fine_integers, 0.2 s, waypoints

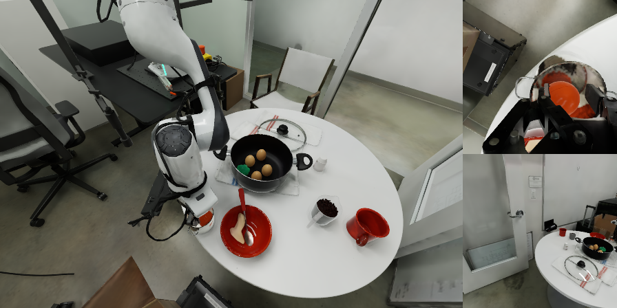R 545 -426 61, -1 0 -100, -54 84 1, 48. Camera 775 -556 631, -40 53 -75, 79 61 1
54510,-42632,6075,8872,-30051,-53,4784

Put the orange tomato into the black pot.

54931,-42681,4980,8779,-30113,51,5532
